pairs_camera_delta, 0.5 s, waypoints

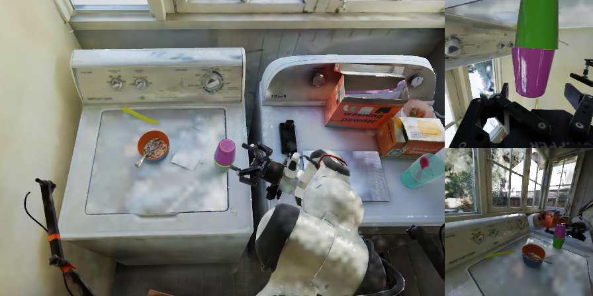R 47 25 1051, -88 -41 23, -47 78 -41, 85. Camera 1090, 1 -45 -89

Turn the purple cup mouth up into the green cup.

position x=-42 y=-14 z=+29 rotation rx=-0.5 ry=+0.8 rz=+0.0 grip=-1
